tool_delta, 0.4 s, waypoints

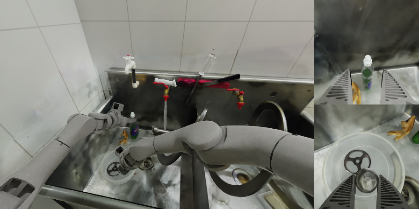R -210 784 413, -33 89 31, 65 -2 76, 64. L -199 581 647, 19 62 76, 96 5 -28, 89. Base. Camera 838, 0 58 81, 100 1 0

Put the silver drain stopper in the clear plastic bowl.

R484495514496500504460 L500500500500500500501 B500500500
